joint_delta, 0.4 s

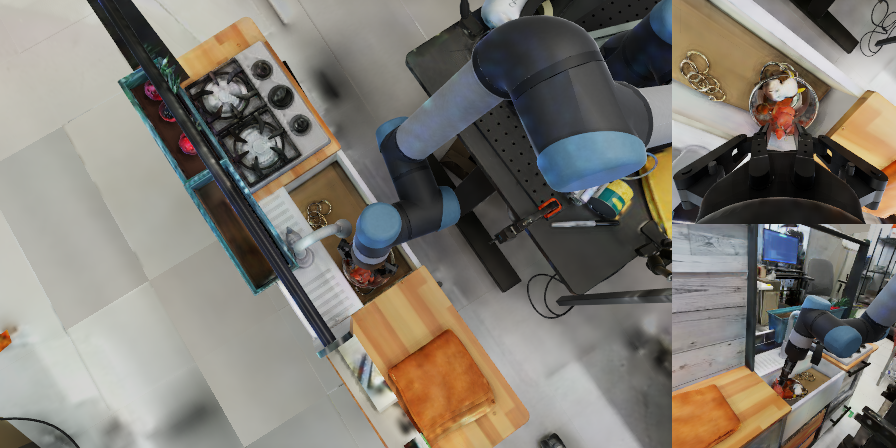R joints -192 -34 103 -165 -80 137, 641 45 110, 14 14 -98, -53 85 5, 38. Camera 750 94 1411, -8 -13 -99, -85 52 0

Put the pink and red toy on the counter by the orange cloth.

R500501502501500500499
